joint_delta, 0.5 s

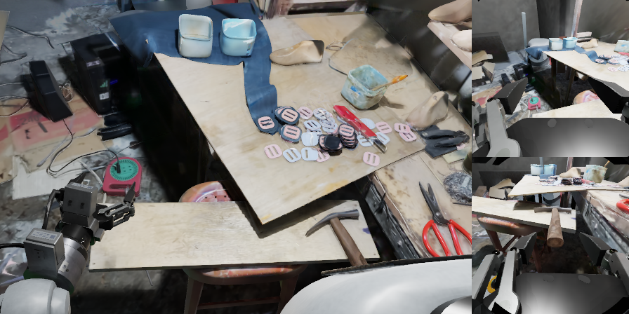R joints -125 70 31 103 10 34 -6, 189 -236 11, 92 24 -33, 25 -97 0, 73. L joints 102 -61 -52 -118 -29 6 19, 420 336 165, 93 -26 -27, -27 -96 -1, 98. Camera -10 194 838, 57 -13 -81, -10 -99 9

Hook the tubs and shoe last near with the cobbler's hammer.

R529515492461499522488492
